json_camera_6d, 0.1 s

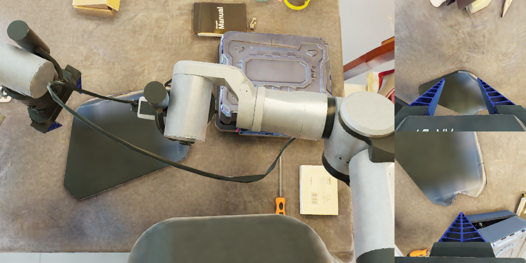R -11 -31 952, -7 7 100, 12 -99 8, 0. L -295 -55 971, 0 16 99, 48 -87 14, 85. Camera 1007, 0 -17 -99
{"right": {"position": [-0.011, -0.031, 0.952], "rotation": [-0.990, -0.125, -0.058, 0.120, -0.990, 0.076], "gripper": 0.000}, "left": {"position": [-0.295, -0.055, 0.971], "rotation": [-0.880, -0.469, 0.078, 0.475, -0.868, 0.144], "gripper": 0.085}}

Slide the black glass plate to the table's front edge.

{"right": {"position": [-0.014, -0.034, 0.958], "rotation": [-0.993, -0.107, -0.053, 0.103, -0.992, 0.074], "gripper": 0.000}, "left": {"position": [-0.294, -0.056, 0.971], "rotation": [-0.879, -0.470, 0.078, 0.476, -0.868, 0.144], "gripper": 0.086}}
